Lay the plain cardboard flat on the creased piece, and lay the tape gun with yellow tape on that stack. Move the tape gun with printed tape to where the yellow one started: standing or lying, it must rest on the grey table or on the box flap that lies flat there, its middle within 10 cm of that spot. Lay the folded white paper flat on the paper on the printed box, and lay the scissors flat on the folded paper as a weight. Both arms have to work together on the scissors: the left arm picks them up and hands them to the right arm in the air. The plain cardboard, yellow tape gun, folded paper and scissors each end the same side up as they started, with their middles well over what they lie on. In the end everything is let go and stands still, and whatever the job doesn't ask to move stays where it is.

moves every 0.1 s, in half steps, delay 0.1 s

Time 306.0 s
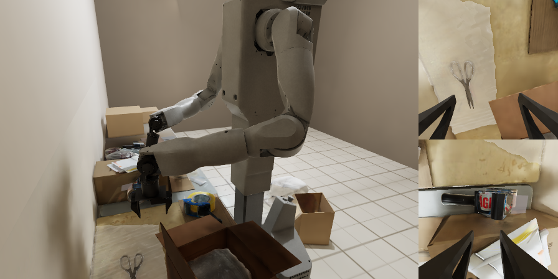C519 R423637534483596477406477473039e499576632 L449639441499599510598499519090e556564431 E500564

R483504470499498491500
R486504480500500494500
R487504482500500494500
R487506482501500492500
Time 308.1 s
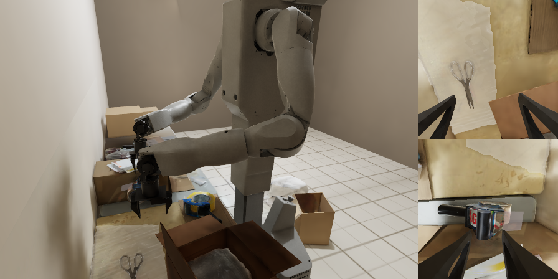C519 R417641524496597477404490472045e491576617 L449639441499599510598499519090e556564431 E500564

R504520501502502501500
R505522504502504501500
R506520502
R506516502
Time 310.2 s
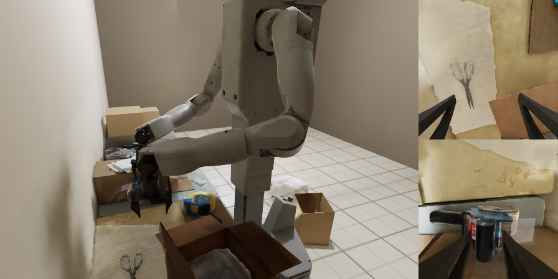C519 R417651523495597477404490475045e493578613 L449639441499599510598499519090e556564431 E500564

R501496503502500501460
R502498505502500501469
R502500505501500498472
R502500505501500498472
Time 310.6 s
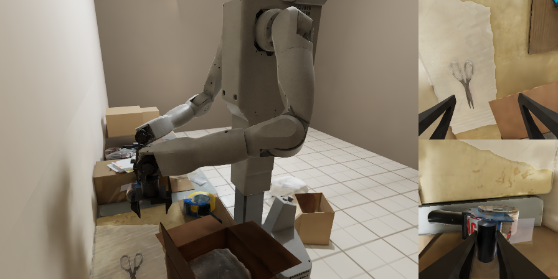C519 R417651523494597477404489475029e493578613 L449639441499599510598499519090e556564431 E500564

R502500505501500498472
R502500505
R503500503
R503500503
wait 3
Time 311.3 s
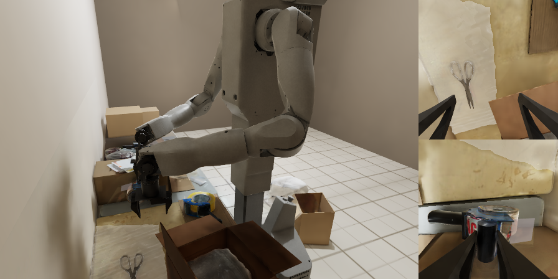C519 R417651523495597477404489475029e494578613 L449639441499599510598499519090e556564431 E500564

R514474497
R524446494
R537442499
R545454506497500507490
R547464516497502507490
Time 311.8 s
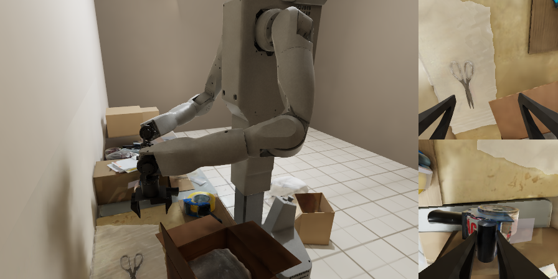C519 R427645523499598478403493475029e496579618 L449639441499599510598499519090e556564431 E500564

R555482525
R560492527499502504490
R563494526
R535492515499502504490e547508518
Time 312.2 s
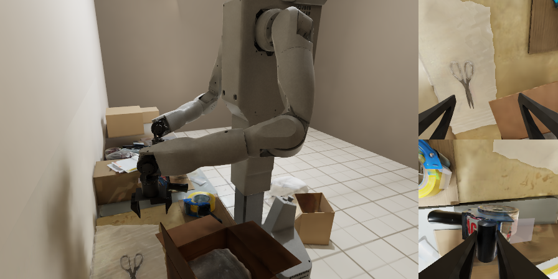C519 R440642528498597478403493476029e504579627 L449639441499599510598499519090e556564431 E500564

R533492515498504506490e551510513
R538488512497504507490
R567486510
R546492509
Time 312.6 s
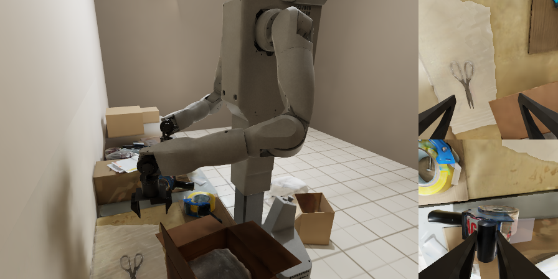C519 R448641532496597478403491478029e514580632 L449639441499599510598499519090e556564431 E500564

R542498518500502504490e556504515
R543494523500504506490e569504515
R554486521497504507490
R551492502
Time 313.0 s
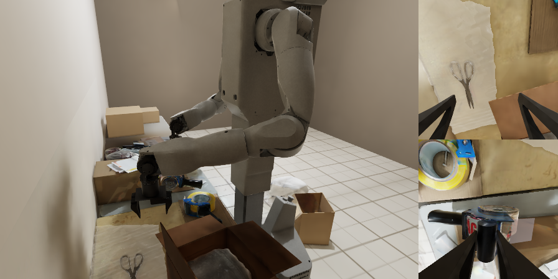C519 R458641538494598480403490479029e524580637 L449639441499599510598499519090e556564431 E500564

R552496509497502501490
R547492522499504504490e574498513
R548486527497506507490e589494514
R537494516499504504490
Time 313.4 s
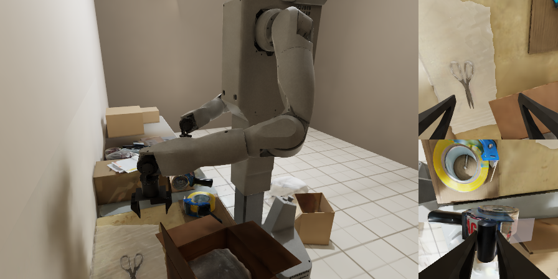C519 R469641542495598479402491481029e535579641 L449639441499599510598499519090e556564431 E500564

R543496521496508499490
R531494544497516501490e583486512
R510488564498520510490e600480512
R504496568500522506490e594480506
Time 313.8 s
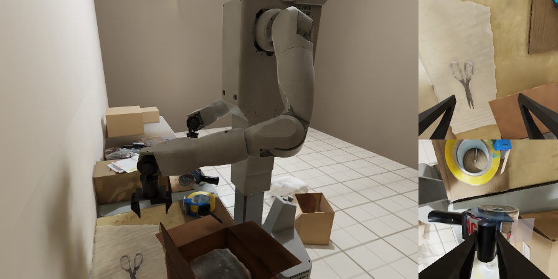C519 R477641550494598480401491488029e548577644 L449639441499599510598499519090e556564431 E500564

R506498562496524500490
R494498560496524500490
R486494537499516504490
R473490539500516506490e545500472
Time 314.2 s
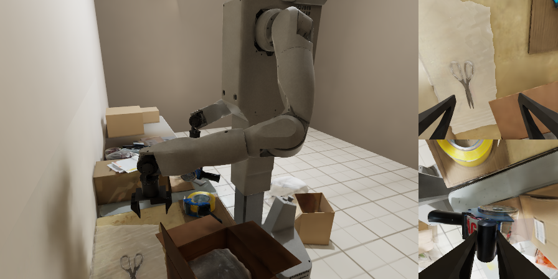C519 R478643564493598481400493504029e563574645 L449639441499599510598499519090e556564431 E500564

R465488547497522507490e553500462
R469492559498528506490
R488498536499516502490
R483498539499514502490e530500473
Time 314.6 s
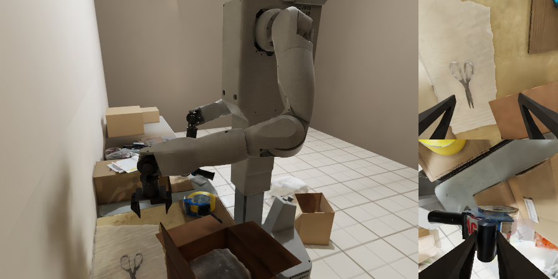C519 R473642574488598482402491518029e570573641 L449639441499599510598499519090e556564431 E500564

R469496553500520504490e534504461
R464496566500528506490
R480498537499518504490
R484500532499514502490
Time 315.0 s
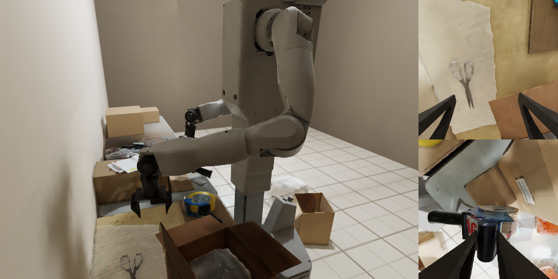C519 R469642585485598483405491531029e575573636 L449639441499599510598499519090e556564431 E500564

R480502537501514503490e516506463
R476500542500516504490e519508456
R477500532502514507490
R485500516499510504490
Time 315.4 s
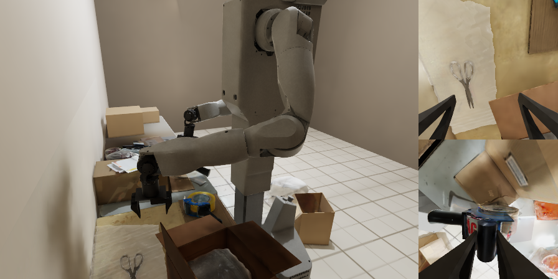C519 R467643594484598486409491541029e578574632 L449639441499599510598499519090e556564431 E500564

R488504508499506504490
R486510510e505508465
R487512506e507510460
R487510499
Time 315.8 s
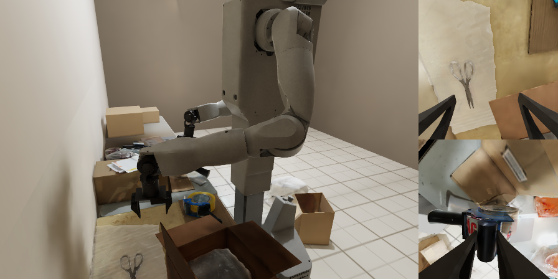C519 R466646596484598486410491543029e579574629 L449639441499599510598499519090e556564431 E500564

R486506497499502504490
R482504502
R481502504
R482498502e497506480
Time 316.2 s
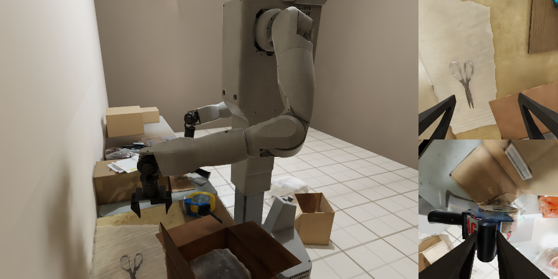C519 R467648596485598485410493544029e580575625 L449639441499599510598499519090e556564431 E500564

R483494500e499506480
R484492498
R486492497
R486492497
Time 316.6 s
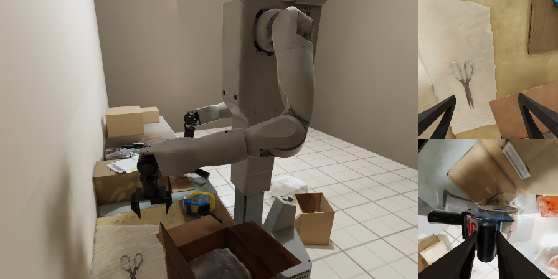C519 R466649596484598486411492544029e580576623 L449639441499599510598499519090e556564431 E500564

R488494498
R489494500
R494496500
R497496501
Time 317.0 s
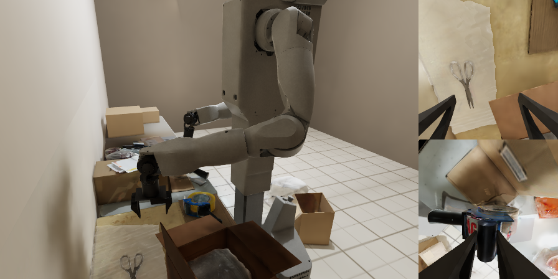C519 R465648596483597486411491544029e580576623 L449639441499599510598499519090e556564431 E500564

hold
hold
hold
R499506502
R500510500
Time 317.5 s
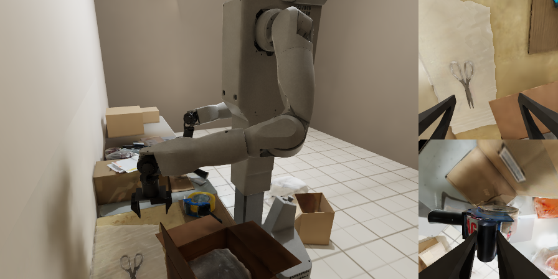C519 R465648596482597486411490544029e579576623 L449639441499599510598499519090e556564431 E500564

R502514501
R503516499
R503516499
R501516498
